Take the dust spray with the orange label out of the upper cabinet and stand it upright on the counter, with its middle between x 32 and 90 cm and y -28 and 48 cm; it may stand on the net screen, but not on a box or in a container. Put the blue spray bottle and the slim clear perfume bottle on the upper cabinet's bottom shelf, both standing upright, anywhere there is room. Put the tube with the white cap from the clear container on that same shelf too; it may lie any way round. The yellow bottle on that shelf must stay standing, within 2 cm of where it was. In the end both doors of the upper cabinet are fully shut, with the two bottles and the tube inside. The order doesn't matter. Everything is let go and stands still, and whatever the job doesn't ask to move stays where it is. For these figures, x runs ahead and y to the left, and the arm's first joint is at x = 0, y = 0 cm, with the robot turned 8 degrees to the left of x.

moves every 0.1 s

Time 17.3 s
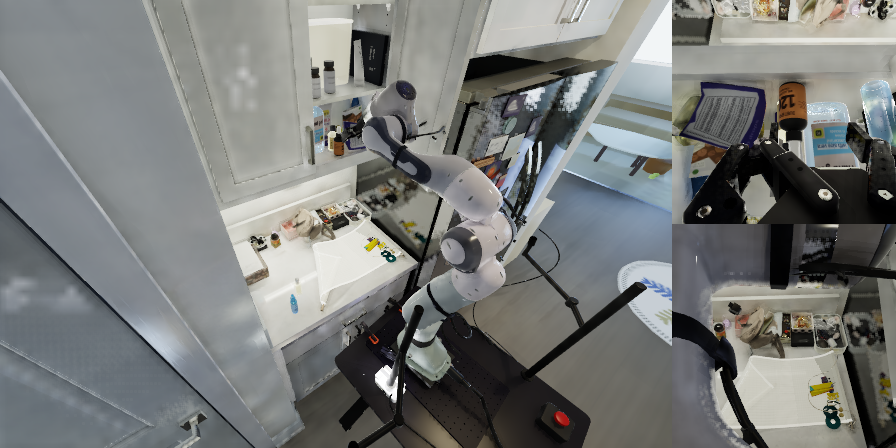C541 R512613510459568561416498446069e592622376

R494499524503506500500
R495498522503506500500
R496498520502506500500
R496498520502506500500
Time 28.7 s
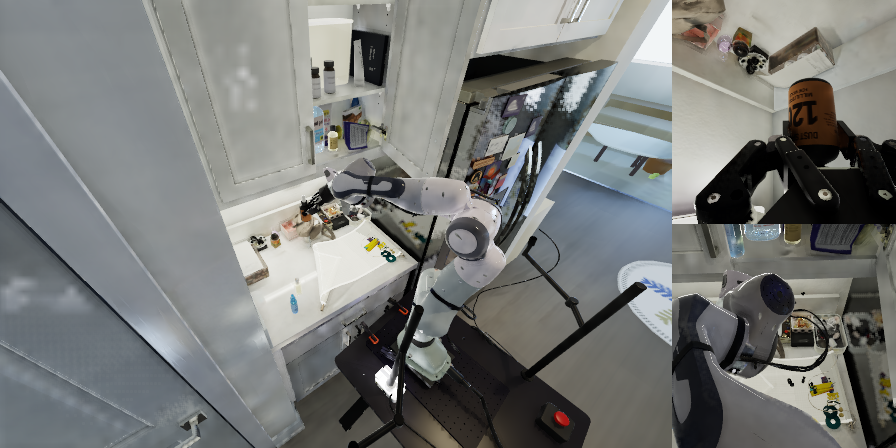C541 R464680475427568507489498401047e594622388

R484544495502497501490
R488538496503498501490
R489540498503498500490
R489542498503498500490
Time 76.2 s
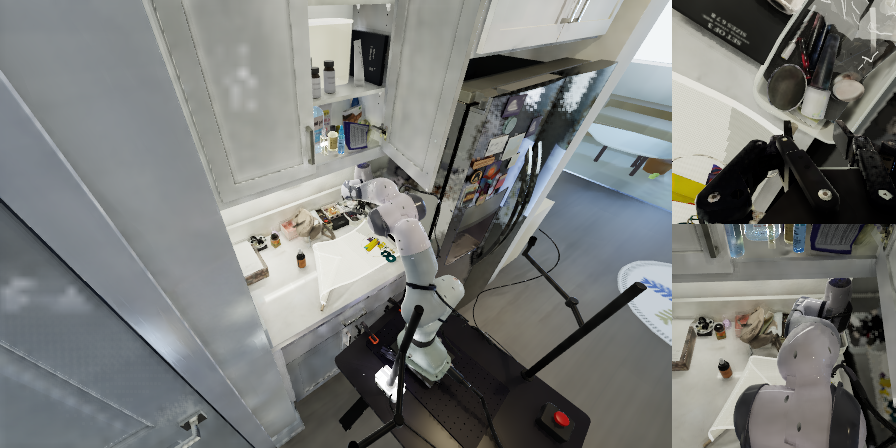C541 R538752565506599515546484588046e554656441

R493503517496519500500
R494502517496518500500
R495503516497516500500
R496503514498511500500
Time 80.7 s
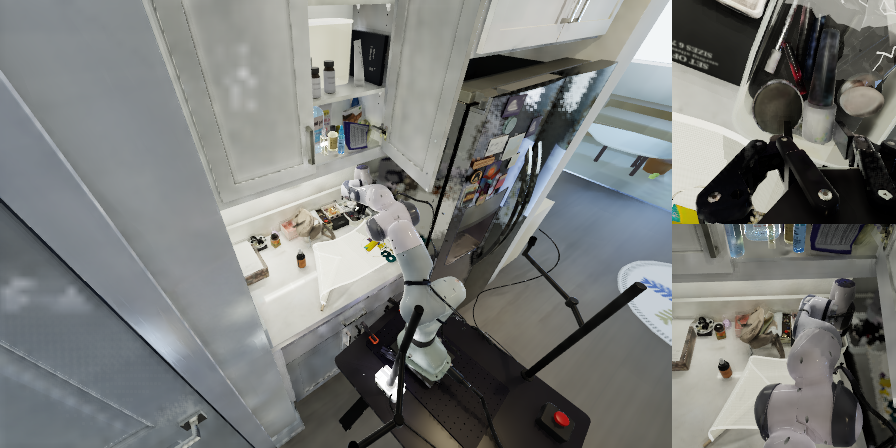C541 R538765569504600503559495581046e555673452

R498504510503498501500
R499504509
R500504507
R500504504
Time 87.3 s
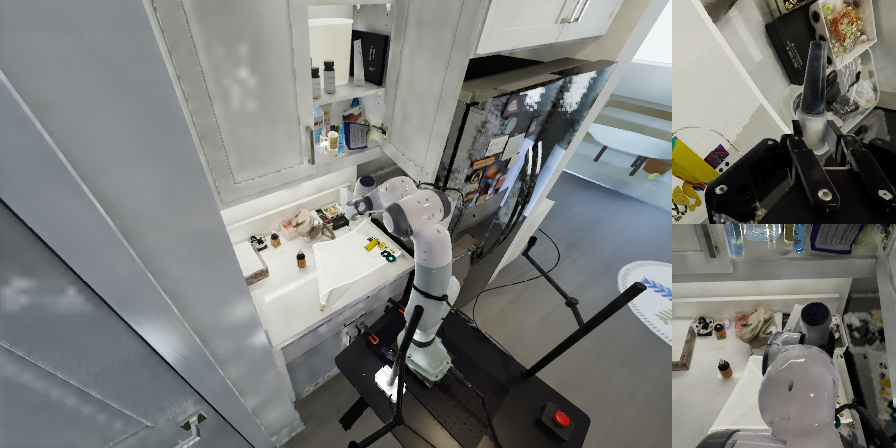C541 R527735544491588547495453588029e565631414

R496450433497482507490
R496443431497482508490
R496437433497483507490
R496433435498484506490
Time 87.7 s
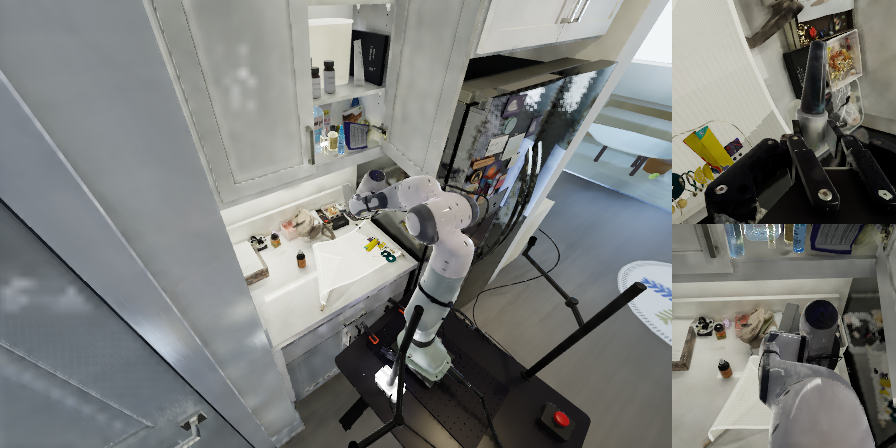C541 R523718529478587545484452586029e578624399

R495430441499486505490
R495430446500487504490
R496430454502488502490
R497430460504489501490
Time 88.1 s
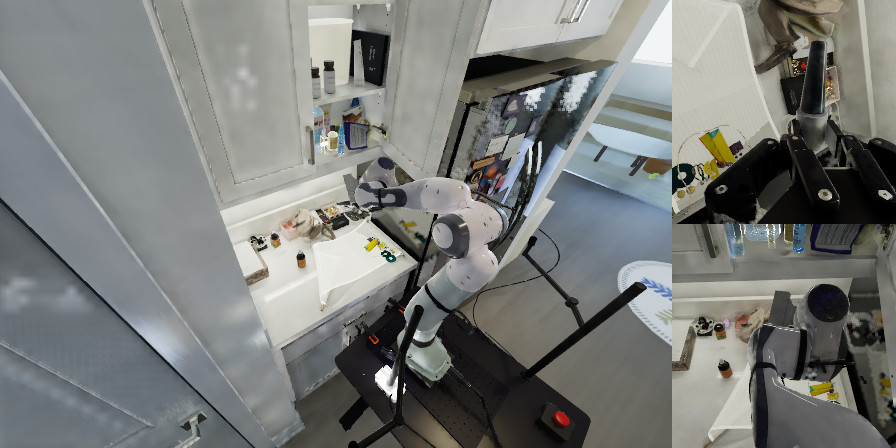C541 R519695517468584544476448582029e591622385

R497430466505490500490
R497428472506491499490
R497426479507492498490
R497425484507493497490
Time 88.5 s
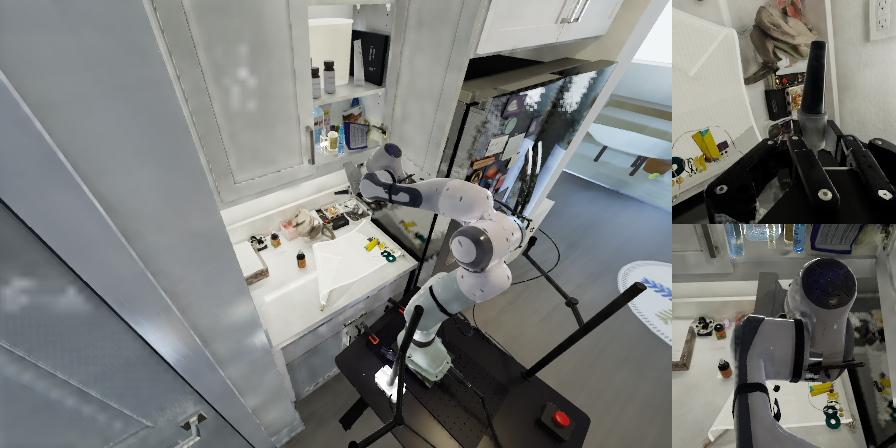C541 R516672509463579548471441575029e599623375

R496425488508494496490
R496425491508495496490
R495426492508495496490
R495426493508496496490
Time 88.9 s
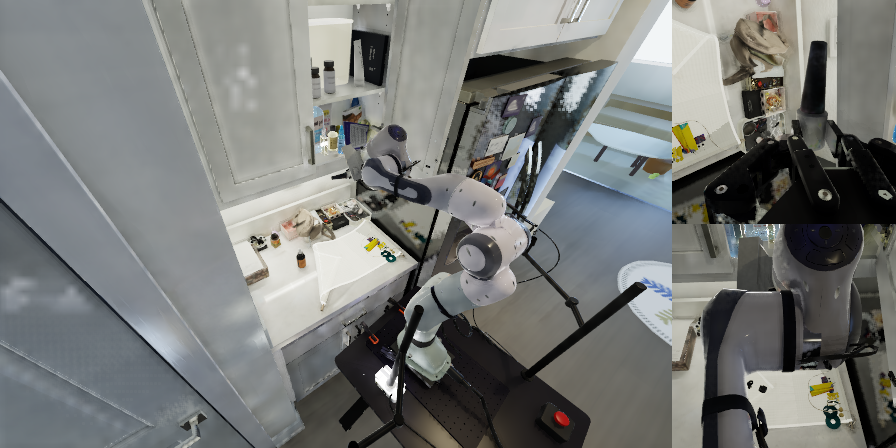C541 R513651506461575554467434568029e601624371

R491429500508496496490
R487431506507496496490
R481454521505497496490
R476477535502498495490
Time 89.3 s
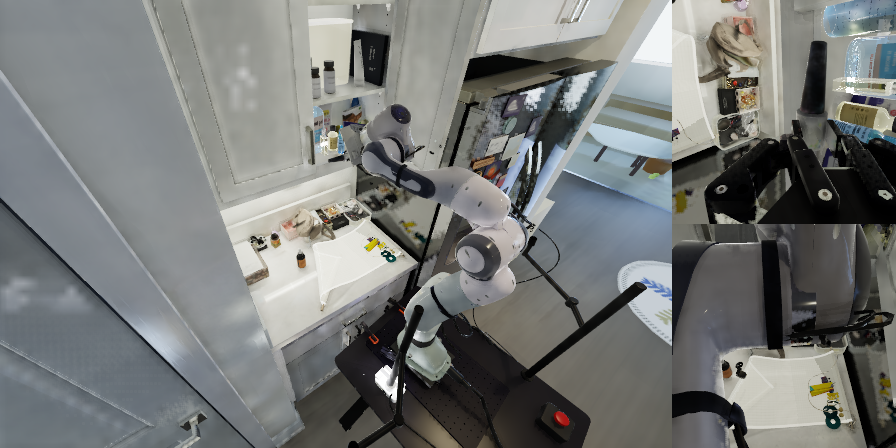C541 R509628505459569560465427559029e599623372

R474496542500498495490
R473507544499499495490
R476509541499499497490
R480508536
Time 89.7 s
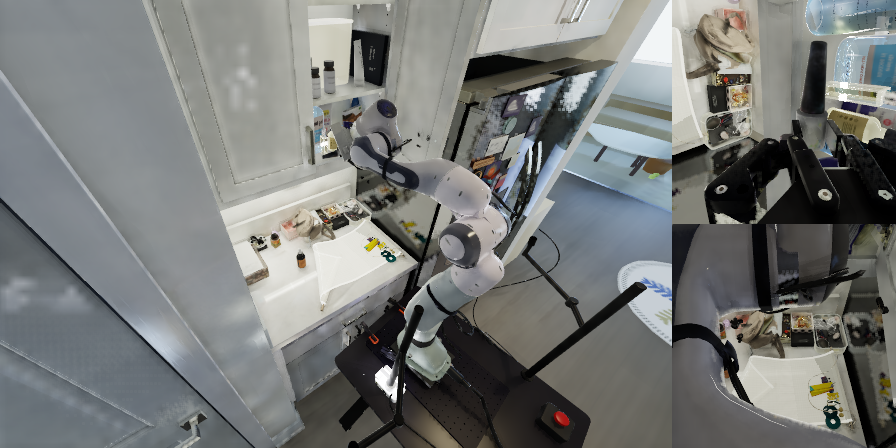C541 R503629515461570560462429559029e591621381

R483505530
R486503525
R489501519
R492503514
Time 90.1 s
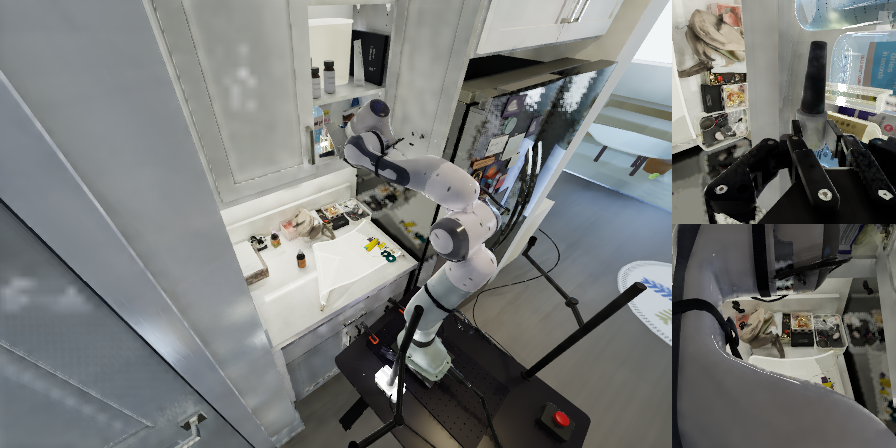C541 R500631520462570560462429559029e587621385

R494505511
R495508509
R495509509
R495511508
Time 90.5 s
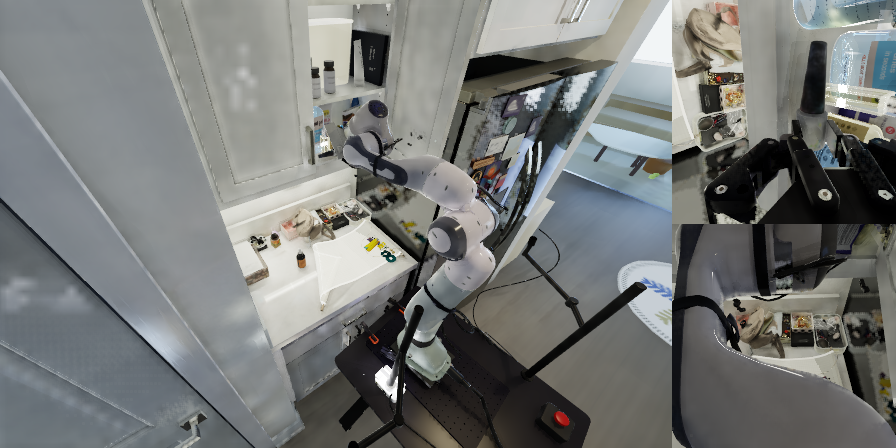C541 R499632521462570561462429559029e586621386

R496512507
R496510506
R498508505
R498506504
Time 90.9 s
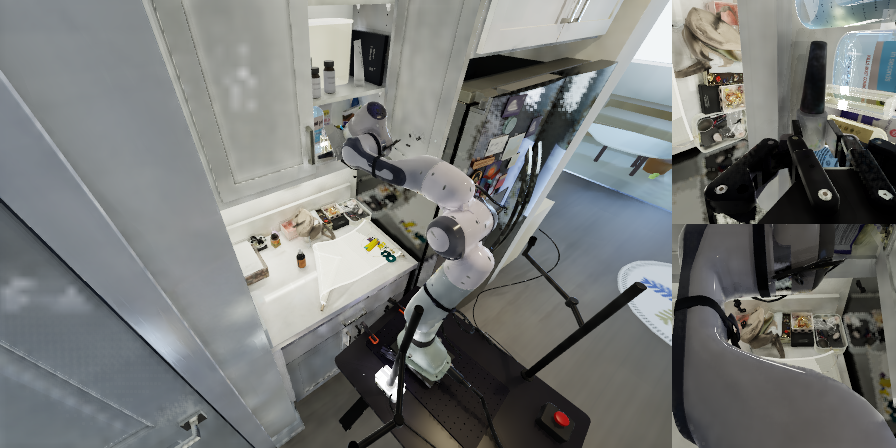C541 R498633522462570561462429559029e585621387

R499505504
R498505503
R498505503
R499505503
R499504503
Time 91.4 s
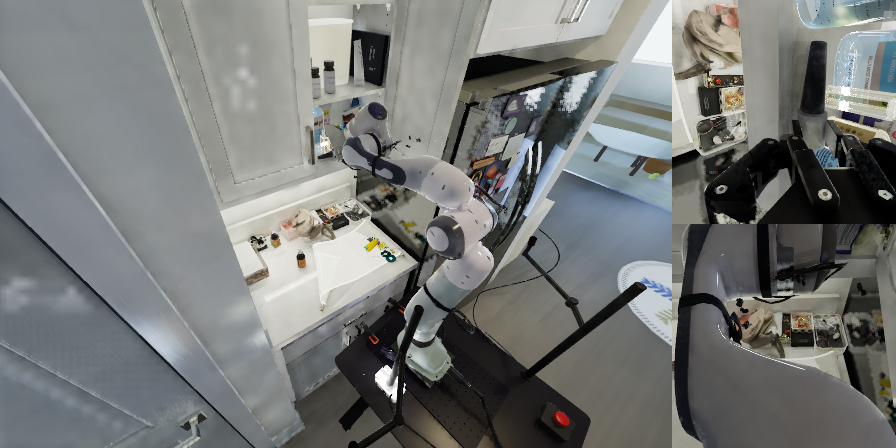C541 R498634523461570560461429559029e585621387

R499502502
hold
hold
hold
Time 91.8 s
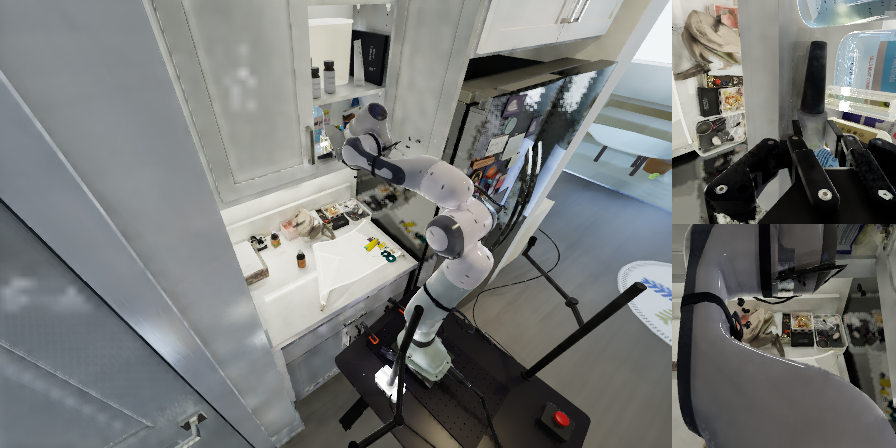C541 R498635523461570559461429559029e585621387

R500500499499500500514
R500500499499500500514
R500500499499500500514
R501500500500500499508
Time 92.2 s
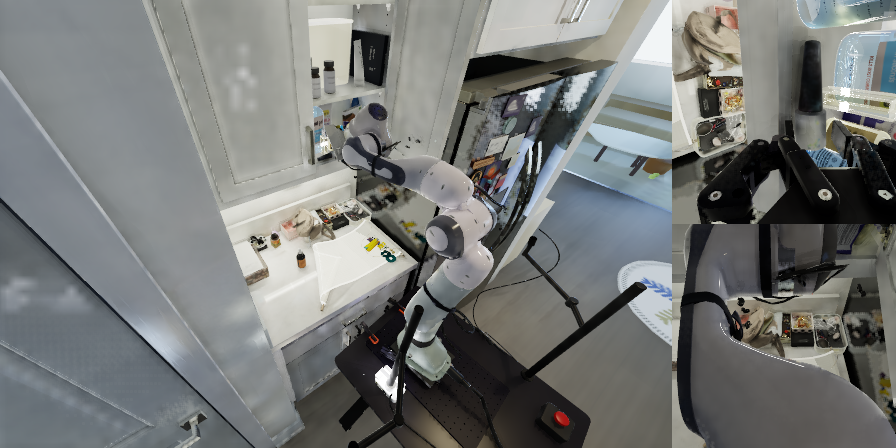C541 R498635523460570559462429559043e585621387

hold
hold
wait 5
R511485485
R522470471
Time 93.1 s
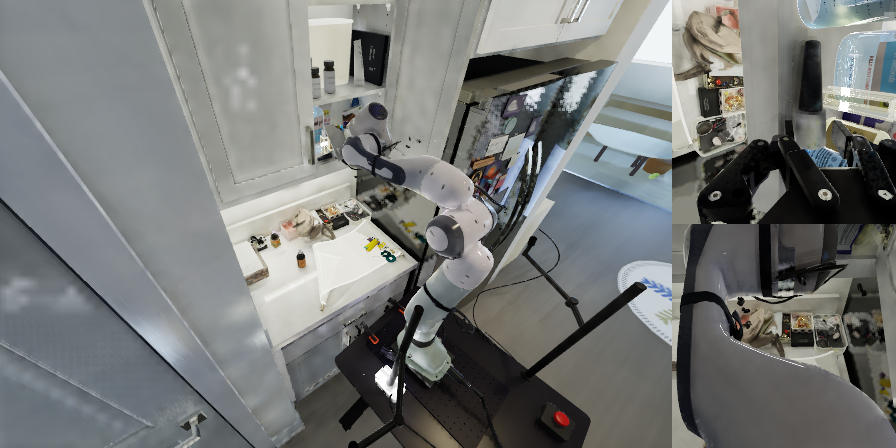C541 R498634523460570559461429559043e586621386

R531464462501501500460
R536465456501501501460
R538472456502501501460
R529486465501501501470
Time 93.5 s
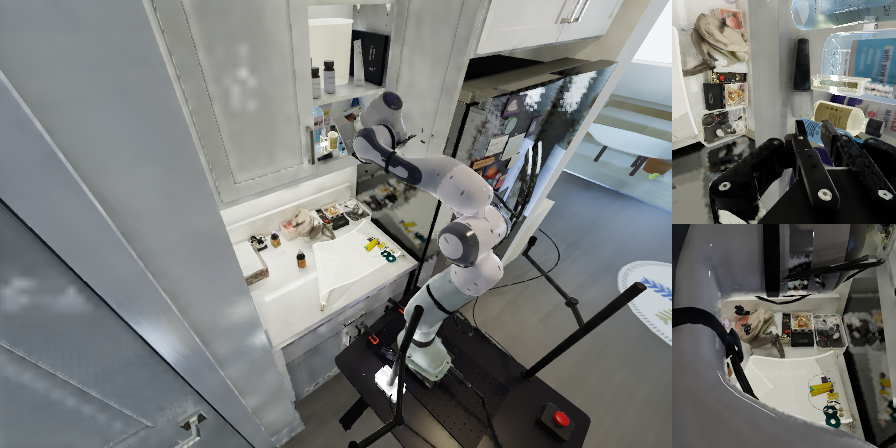C541 R507622513460569560462428558016e592622380

R528493467501502500479
R529496466501502500489
R533494464502502500500
R528496469
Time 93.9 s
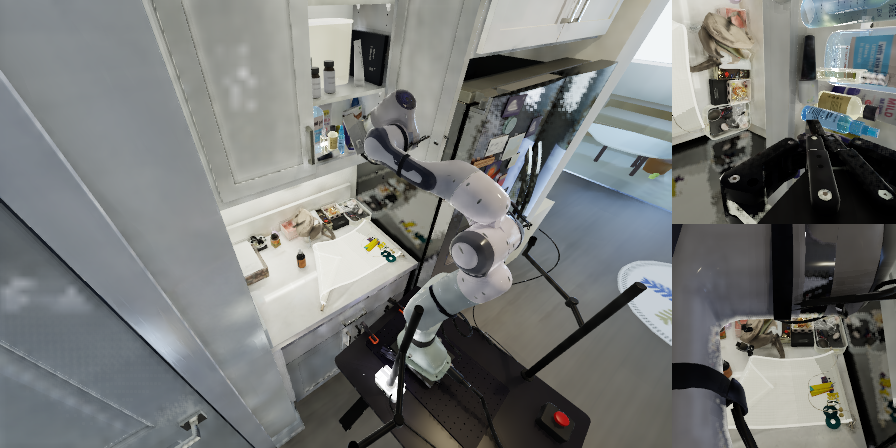C541 R514618505459568561462427557000e598623372

R530495466502502501500
R532495465502502501500
R535494462502503501500
R529497469
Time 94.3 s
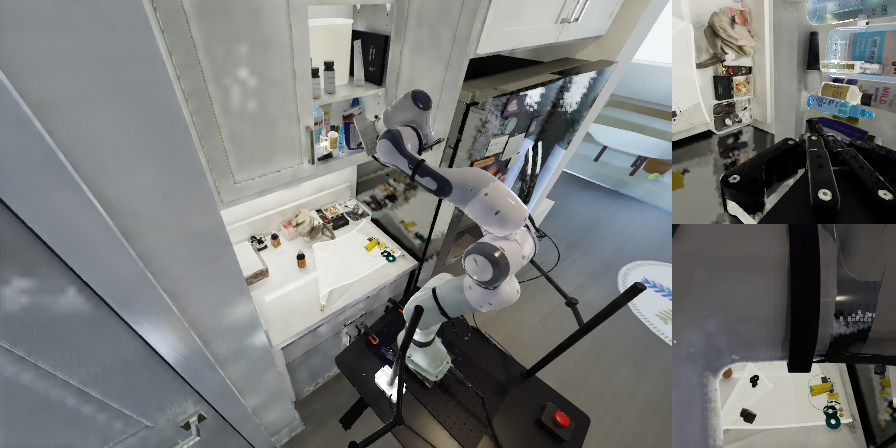C541 R521614498459566562464425556000e604625366

R529496467
R530496467502502501500
R533494465502502501500
R528497471502502501500
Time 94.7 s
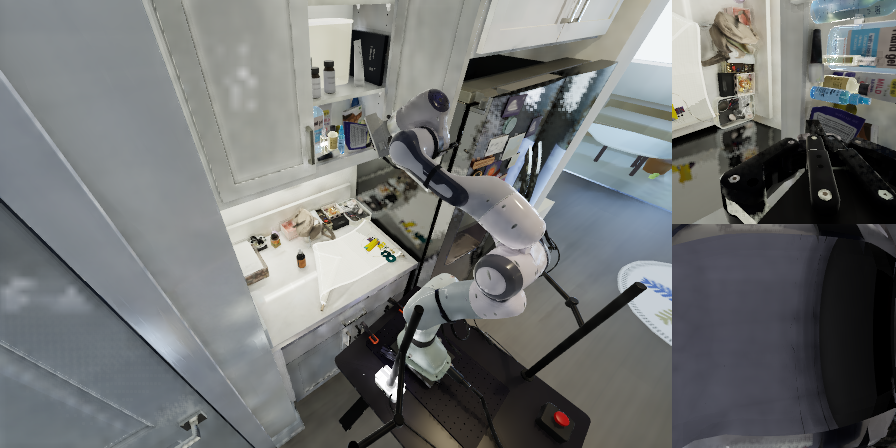C541 R529611490459565564465424555000e609628359

R529496469502502501500
R531496468502502500500
R534494466502502500500
R527497473502502500500
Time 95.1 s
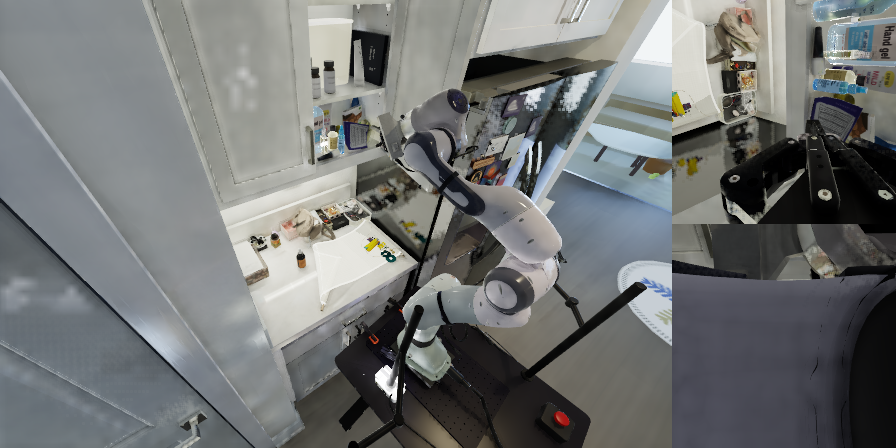C541 R537607482458563565467423554000e613633352

R528496472503502500500
R529496471503502500500
R533494468503502500500
R527497474502502500500
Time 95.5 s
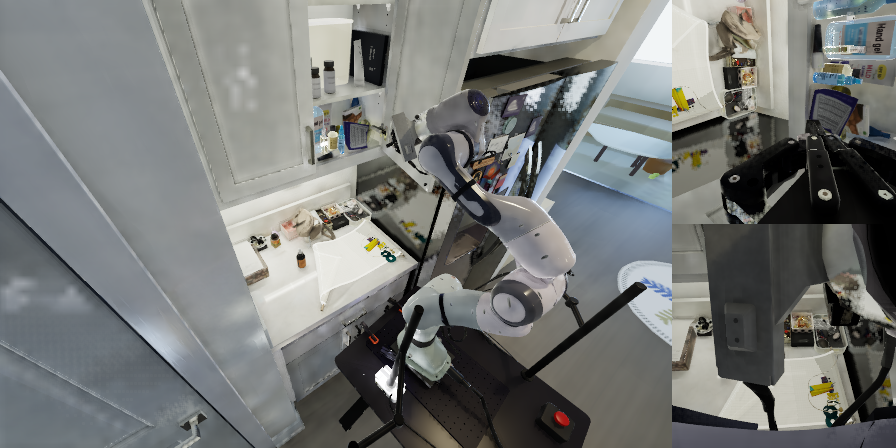C541 R546602473458561567469421552000e617638345

R529496472502502500500
R529496471502502500500
R533494469502502500500
R526496475502502500500
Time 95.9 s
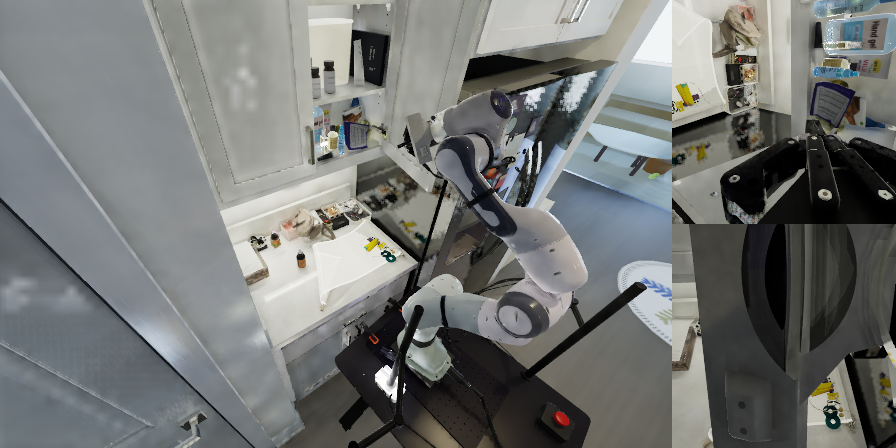C541 R554599464457559568470420551000e620642340

R529494475502502500500
R531493475502502500500
R535490473502502500500
R529492480
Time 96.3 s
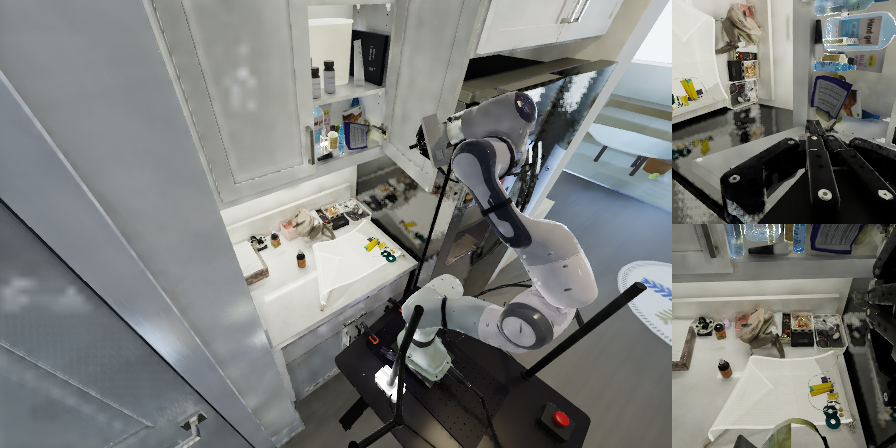C541 R561597457458558570471419550000e622646336

R534491483502501500500
R538491486502500501500
R544489487502499501500
R536492491
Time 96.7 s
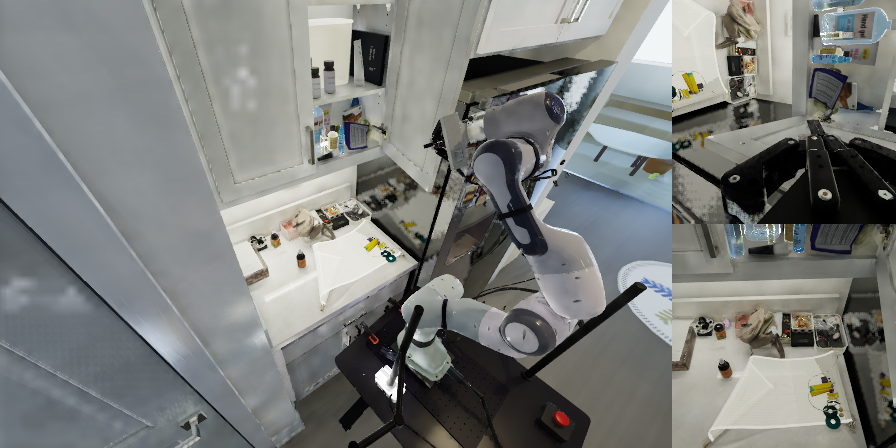C541 R570593452457556571471417548000e624650334

R537491495501497501500
R539491500501496500500
R543490504501495501500
R533492504500495501500
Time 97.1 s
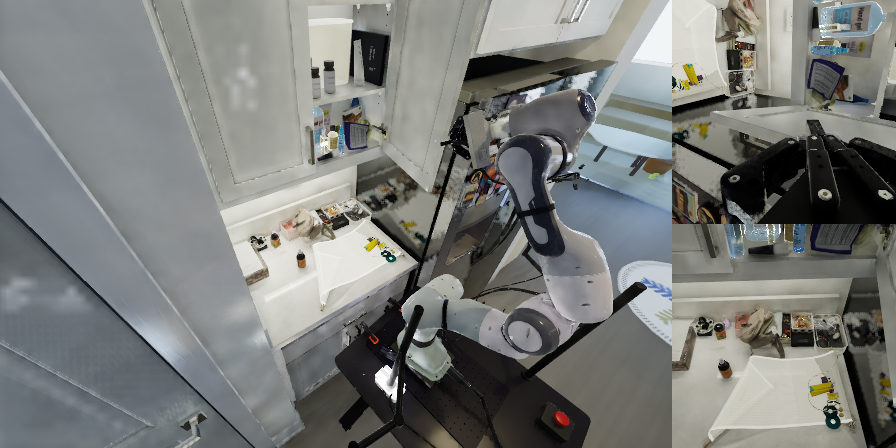C541 R584590450455554571470416545000e626651334

R533492508500494501500
R535491512500493501500
R541489516500493501500
R532491515500494501500
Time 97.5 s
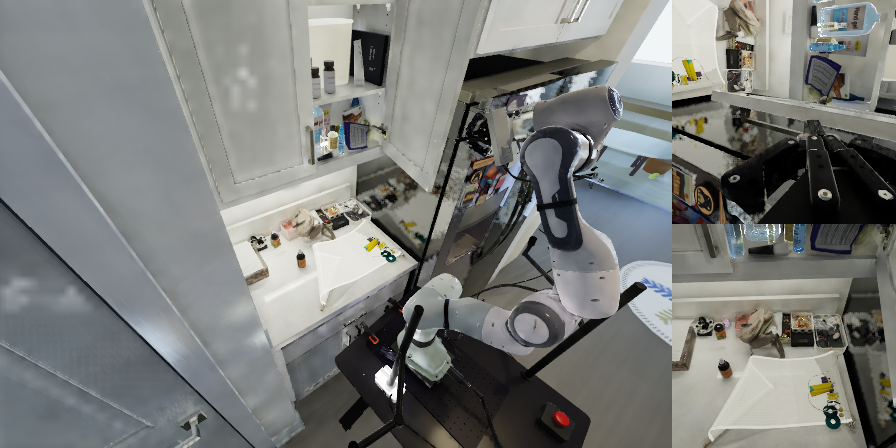C541 R595588452449553568469415542000e630651338

R519491527500495500500
R507492536499496500500
R502493541499497499500
R496494540
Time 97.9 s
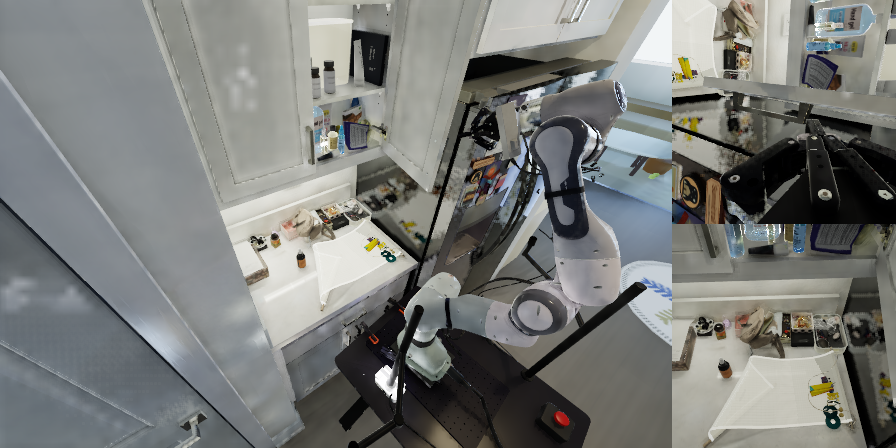C541 R598586458446552566467415541000e633649344

R492494535
R491494530
R492494525
R494494522
